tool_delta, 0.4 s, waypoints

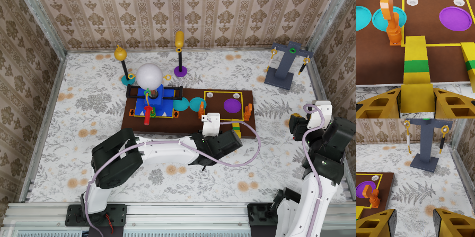R 368 742 425, 1 42 91, 100 1 -1, 35. L 91 874 438, 11 66 75, 99 -7 -8, 26. Camera 959, -2 87 50, 100 3 0

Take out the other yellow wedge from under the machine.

R500500500500500500501 L491512526504503502474
